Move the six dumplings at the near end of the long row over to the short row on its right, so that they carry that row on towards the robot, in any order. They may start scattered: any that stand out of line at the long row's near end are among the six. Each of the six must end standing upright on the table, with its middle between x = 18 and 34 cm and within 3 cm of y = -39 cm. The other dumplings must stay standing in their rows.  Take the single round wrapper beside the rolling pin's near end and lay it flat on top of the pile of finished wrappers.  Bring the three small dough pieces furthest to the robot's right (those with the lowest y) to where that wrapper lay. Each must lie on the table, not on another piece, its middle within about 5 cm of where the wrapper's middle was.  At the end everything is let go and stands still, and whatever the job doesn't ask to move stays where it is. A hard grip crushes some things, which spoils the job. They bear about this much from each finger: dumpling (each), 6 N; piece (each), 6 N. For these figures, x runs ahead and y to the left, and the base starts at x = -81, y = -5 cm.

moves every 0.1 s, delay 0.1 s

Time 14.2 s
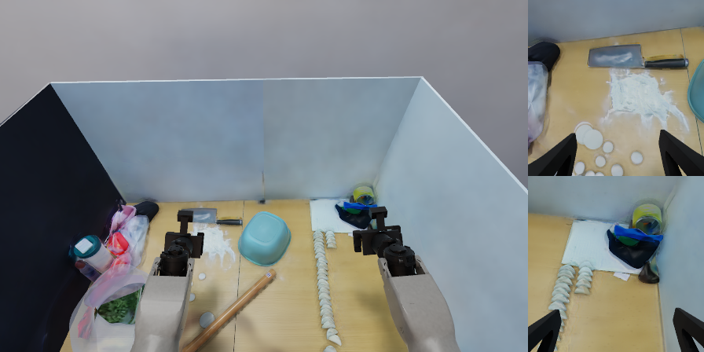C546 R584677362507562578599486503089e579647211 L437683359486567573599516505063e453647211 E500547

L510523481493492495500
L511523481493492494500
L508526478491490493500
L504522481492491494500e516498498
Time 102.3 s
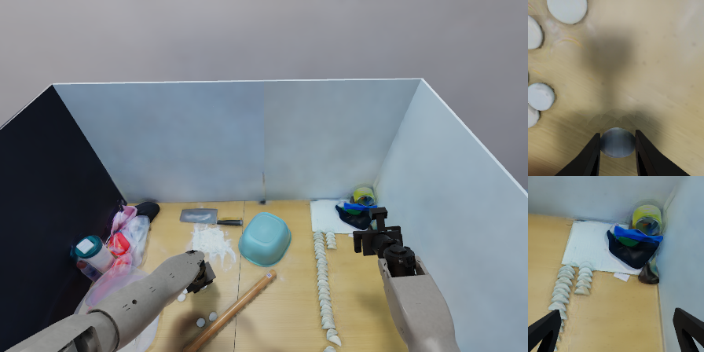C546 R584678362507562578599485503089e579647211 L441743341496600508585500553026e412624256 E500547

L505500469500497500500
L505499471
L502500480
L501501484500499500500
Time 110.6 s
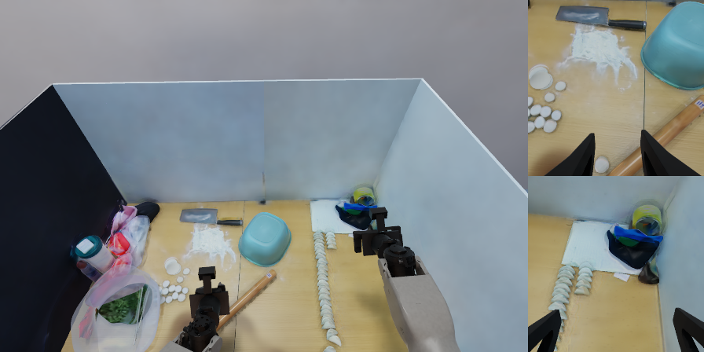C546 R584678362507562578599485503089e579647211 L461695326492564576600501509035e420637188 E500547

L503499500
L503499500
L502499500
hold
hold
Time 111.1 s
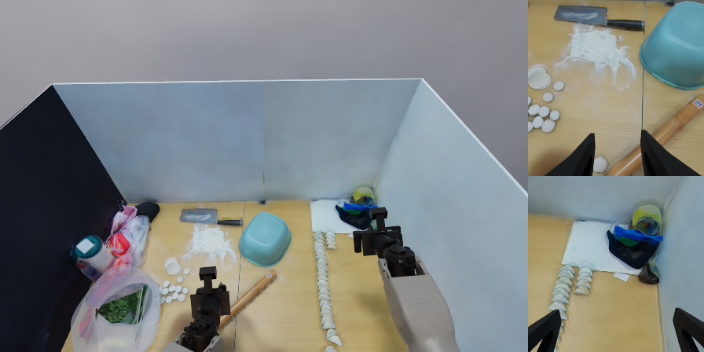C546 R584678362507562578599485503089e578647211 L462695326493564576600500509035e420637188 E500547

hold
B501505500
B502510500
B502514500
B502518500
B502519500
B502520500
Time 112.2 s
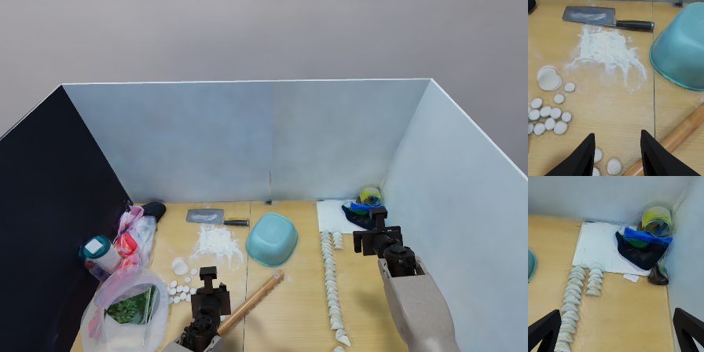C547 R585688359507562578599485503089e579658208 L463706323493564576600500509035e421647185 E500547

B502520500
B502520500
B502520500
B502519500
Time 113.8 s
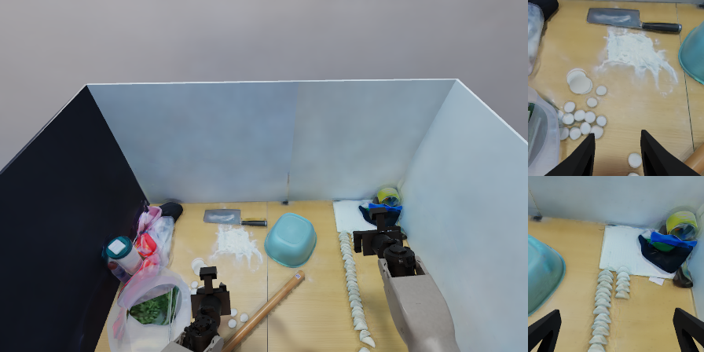C546 R584682363507562578599485502089e578651212 L462699327494564576600500508035e419641190 E500547

B502519500
B502520500
B502520500
B502520500
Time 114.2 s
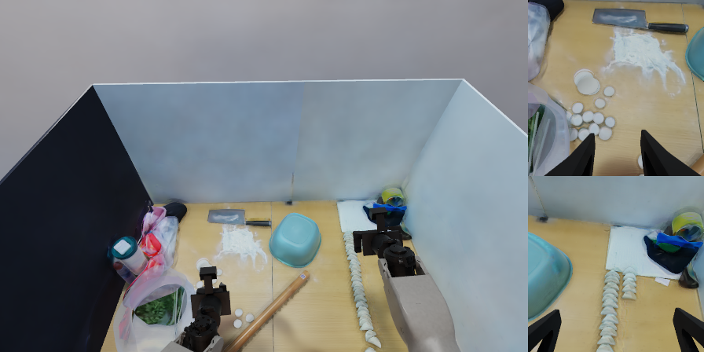C547 R584686360507562578599485503089e578656209 L461704324493564576600500509035e420645186 E500547

B502520500
B502520500
B502520500
B502520500
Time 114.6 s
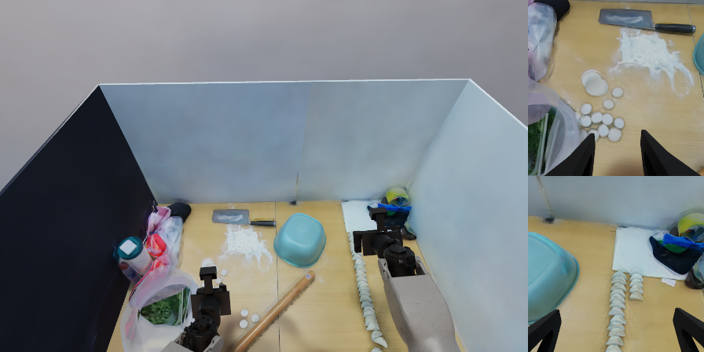C546 R588681361507562578599485502089e582650210 L466698325494564576600500508035e423640188 E500547

B502520500
B502519500
L500498500 B502519500
B502519499
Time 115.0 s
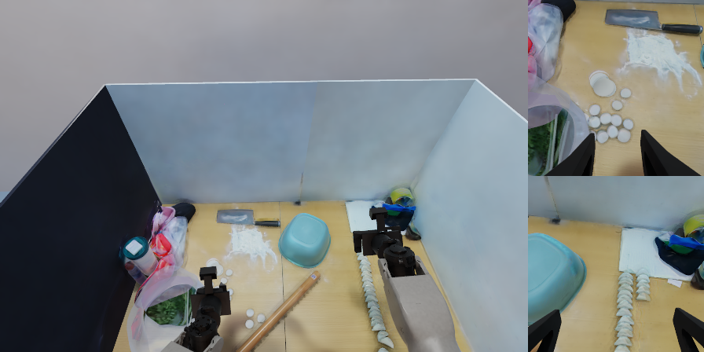C547 R584684360507562578599485502089e577654209 L461702324494564576600500508035e419643187 E500547

B502520500
B502520500
B502520500
B502520500
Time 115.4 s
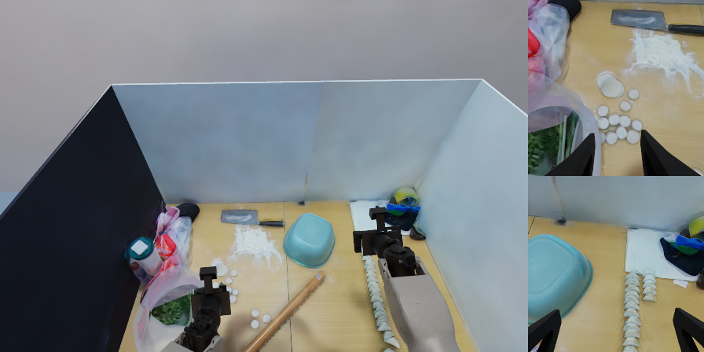C547 R584684360507562578599485503089e578653209 L462701324493564576600500509035e420643186 E500547

B502520500
B501520500
B501520500
B501515500
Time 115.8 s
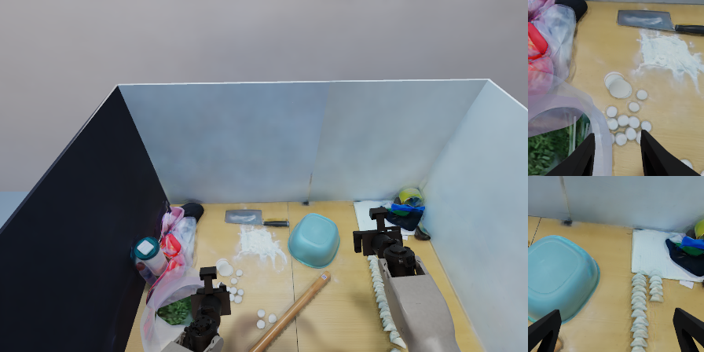C546 R586684362507562578599485502089e580653211 L463701326494564576600500508035e422642189 E500547

B501510500
B501505500
hold
hold
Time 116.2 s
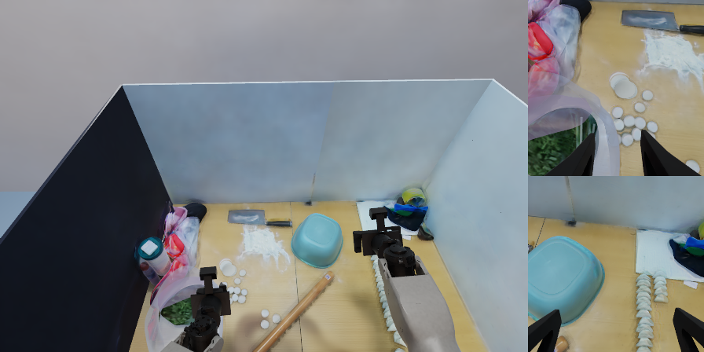C547 R585688361507562578599486503089e579658210 L463705325493564576600500508035e421647188 E500547

R500506500e500506500 L500506500e501506500
R501513500e500513500 L500513500e500513500
R500519500e500519500 L500519500e500519500
R500522500e500522500 L500523500e500522500
R500523500e500522500 L500523500e500523500
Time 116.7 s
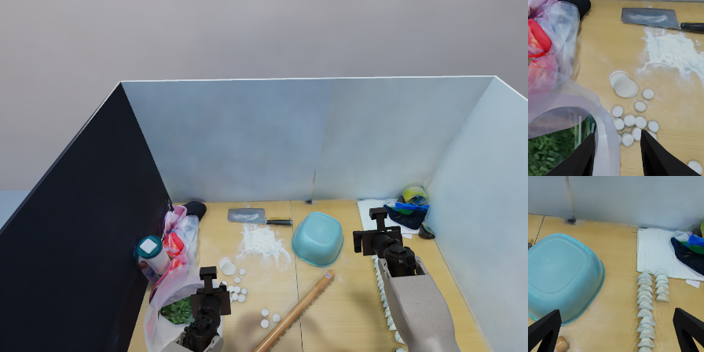C547 R586684362507562578599486503089e581653211 L464701326493564576600500509035e423642188 E500547

R500523500e500523500 L500523500e500523500
R500523500e500523500 L499524500e500523500
R500523500e500523500 L500523500e500523500
R500523500e500523500 L499523500e500523500
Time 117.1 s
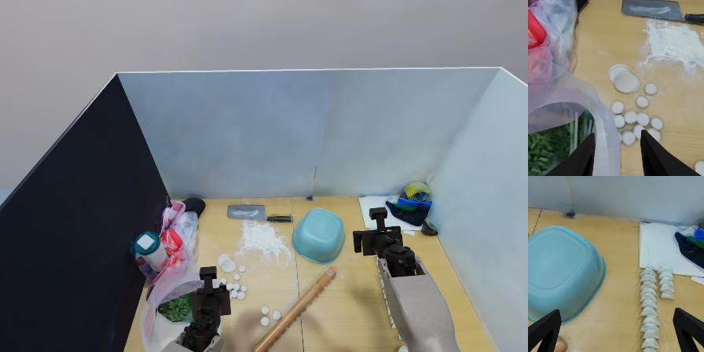C546 R587683364506562578599486503089e582652213 L465700327493564576600500509035e424642189 E500547

R500523500e500522500 L500523500e500523500
R500523500e500522500 L500523500e500523500
R501523500e500522500 L500523500e500523500
R500517500e500517500 L499517500e500517500
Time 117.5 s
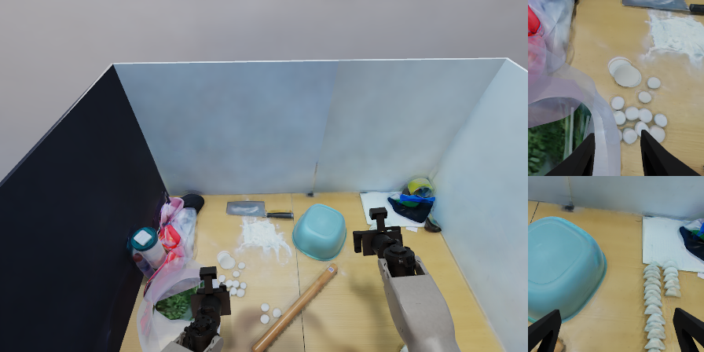C547 R586686363507562578599486503089e581655212 L464704326493564576600500509035e423644189 E500547

R500511500e500511500 L500511500e500511500
R500505500e500507500 L500507500e500507500
R500504500e500506500 L500505501e500506500
R500504500e500507500 L500504501e500507500
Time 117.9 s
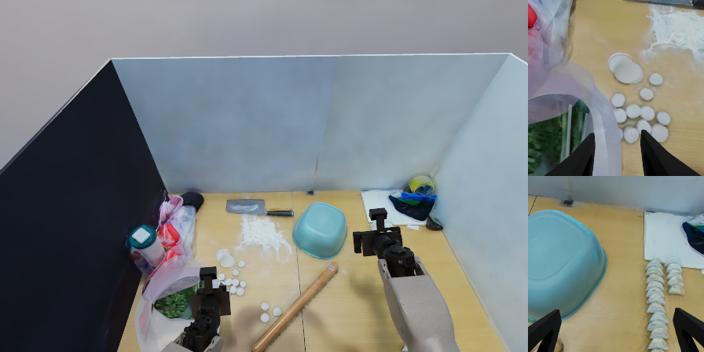C547 R580688360507562578599485503089e574656209 L457704324493564576600500508035e415646186 E500547

R500505500e500507500 L501505501e500507500
R500505500e500505500 L500505501e500505500
R499504500e500506500 L501504501e500506500
R499503500e500506500 L501504501e500507500
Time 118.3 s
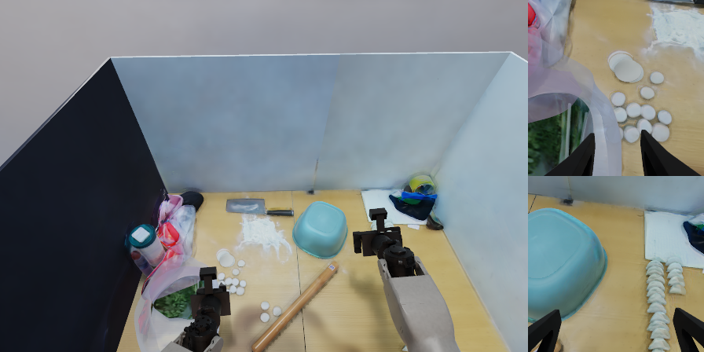C547 R580688360507562578599486503089e574656209 L457705324493564576600501508035e415646186 E500547

R500505500e500506500 L500505501e500506500
R500504500e500505500 L500504501e500505500
R500504500e500505500 L501504501e500505500
R499504500e500506500 L501504501e500506500
R500504500e500507500 L501504501e500507500
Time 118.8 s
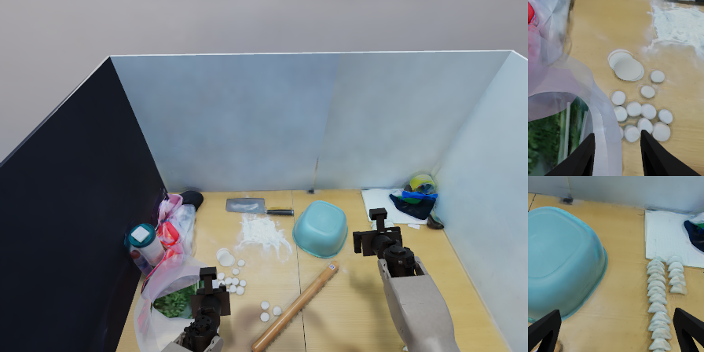C547 R588682362507562578599485503089e583650211 L466699326493564576600501509035e424640188 E500547

R500505500e500507500 L501505501e500507500
R500503500e500504500 L500503501e500504500
R500502500e500504500 Le500504500
Re500503500 Le500503500
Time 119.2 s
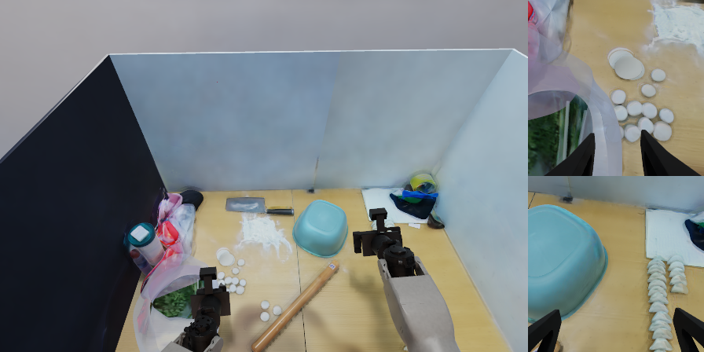C547 R588682362507562578599486503089e583650211 L466699326493564576600500509035e424640188 E500547

Re500503500 Le500503500
Re500503500 Le500503500
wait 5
R500502498500500500477
R501503497499500500477
R503508488497501501488
R506511480495502502500
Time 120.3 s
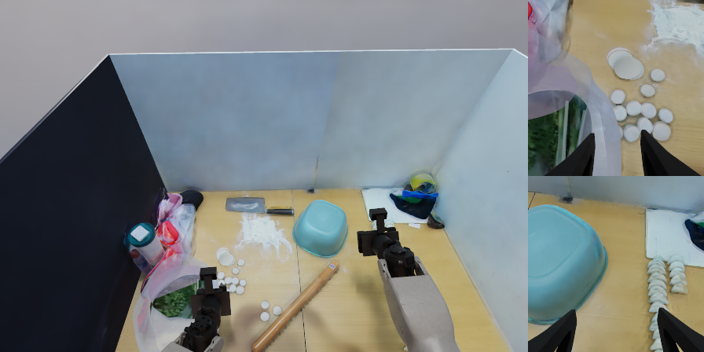C547 R588682362507562578599486503065e583650210 L466699326493564576600500509035e425640188 E500547

R510516470493503502500
R510520465492503503500
R508517470493503502500
R507517470493503502500
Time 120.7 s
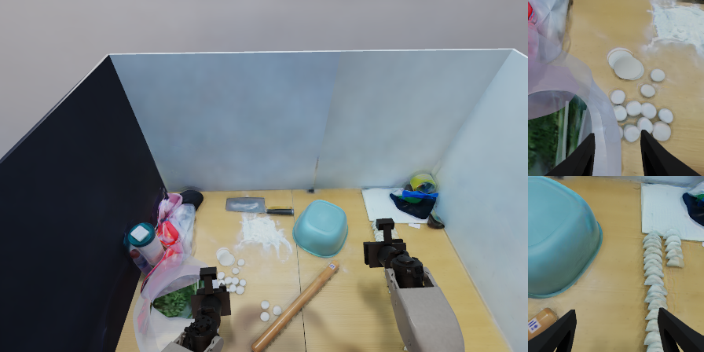C547 R592686352508569572599488500065e582650204 L466699326493564576600500509035e425640188 E500547

R508517468492503503500
R510516467493503503500
R511519465492503503500
R509520463491503503500
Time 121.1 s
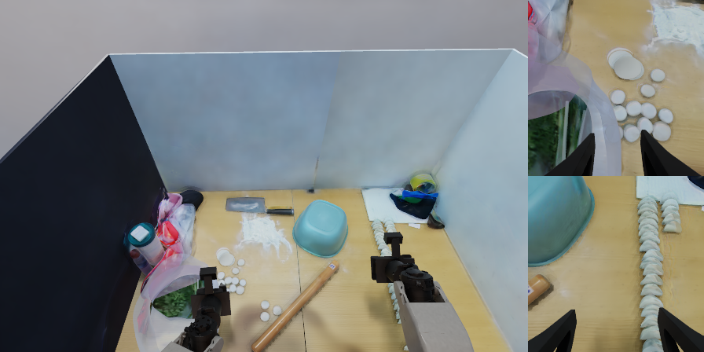C547 R596691340509576565599490497065e582649197 L466699326493564576600500509035e425640188 E500547

R508518465492503503500
R509517466492504503500
R509518465492504503500
R509517466492503503500
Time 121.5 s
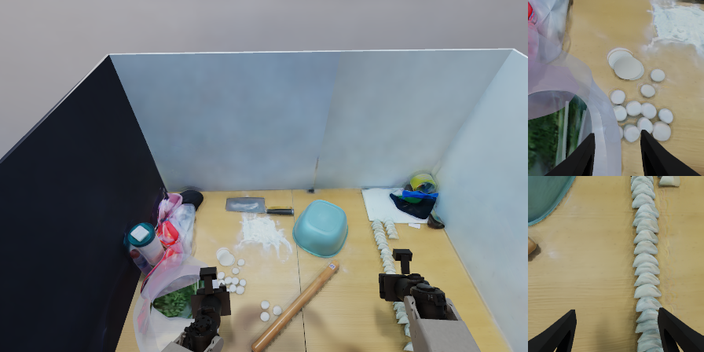C547 R600698326509583555600495492065e584647189 L466699326493564576600500509035e425640188 E500547

R510518465492503503500e567485476
R517518461490502502500e574481477
R522519457489503501500e564480477
R521522453488503501500e553480477
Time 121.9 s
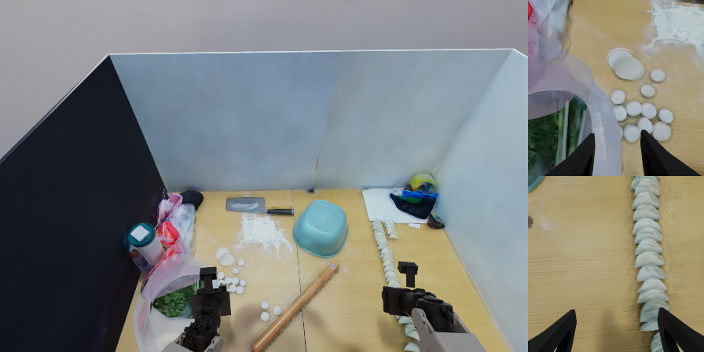C547 R604703316508588547599498487065e597643182 L466699326493564576600500509035e425640188 E500547

R517522454489502502500e540482478
R514518462491502501500
R510517466492503502500
R509517468493503502500
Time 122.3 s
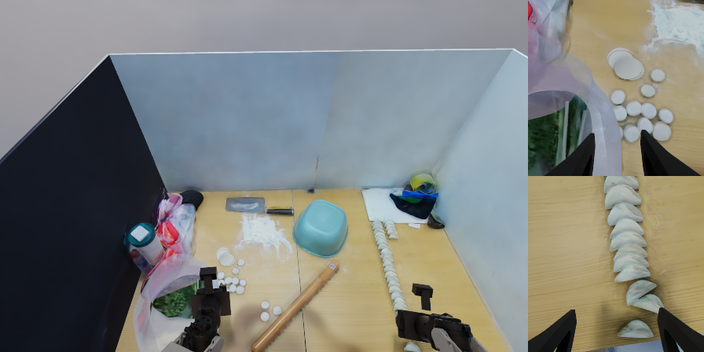C547 R609710301507593535599499483065e610638176 L466699326493564576600500509035e425640188 E500547

R509517471494502502500
R509516475494502501500e521489492
R507515480495501501500e526488497
R510512487497500499500
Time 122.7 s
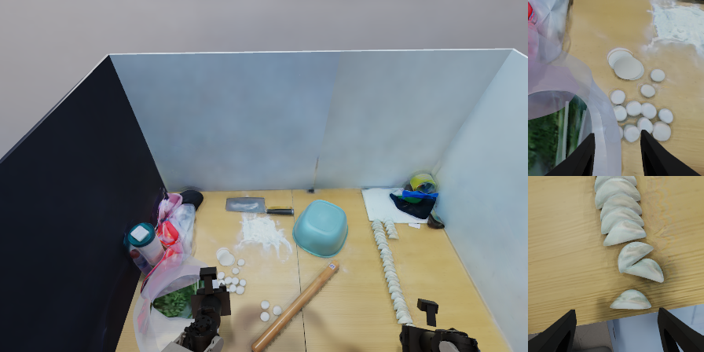C547 R610715292504596528598502481065e613635172 L466699326493564576600500509035e425640188 E500547

R509508492
R502509494e520492503
R500510495499501501500e526490506
R505509495
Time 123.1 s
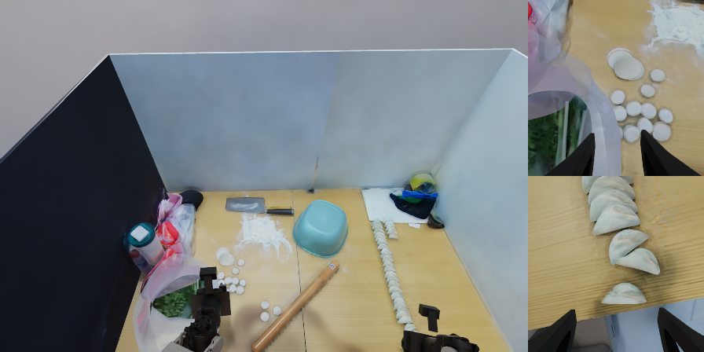C547 R610718289504596527598502480065e619632173 L466699326493564576600500509035e425640188 E500547

R511507500
R504508500e520493509
R501507500e525491511
R504504501
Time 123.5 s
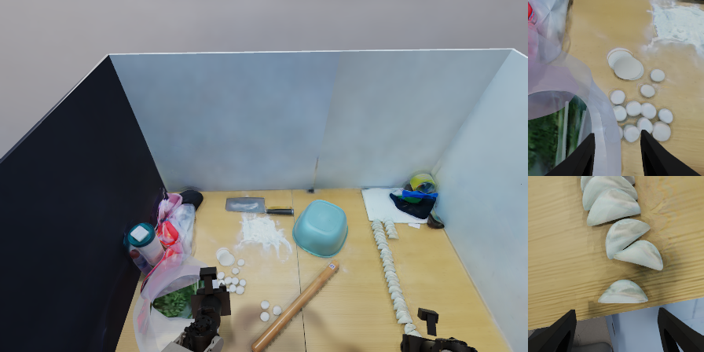C547 R610722288503597525598502479065e626629175 L466699326493564576600500509035e425640188 E500547

R511502505
R503502503e512496508
R500502500e511496506
R503501499
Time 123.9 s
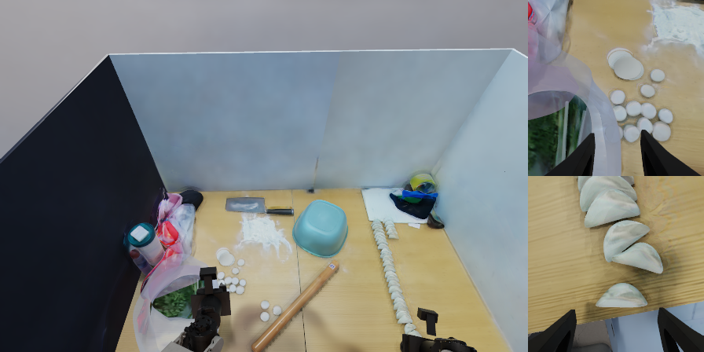C547 R610723287503597525598502480065e631627177 L466699326493564576600500509035e425640188 E500547

R506500503
R502501501
hold
hold
